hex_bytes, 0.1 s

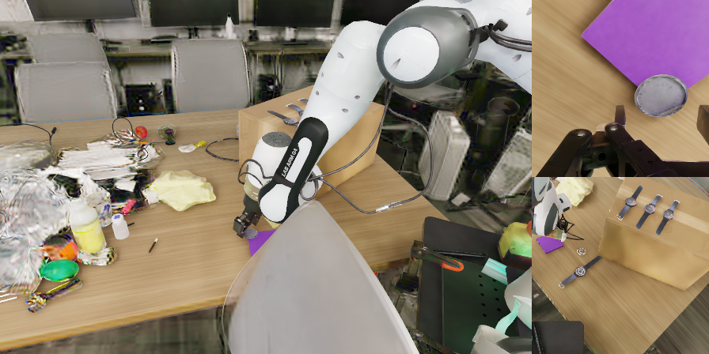R -36 675 735, -23 96 16, -57 0 -82, 58. Camera 700, 2 55 83, 100 -3 0

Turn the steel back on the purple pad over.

7FE7FD80B80672D809494
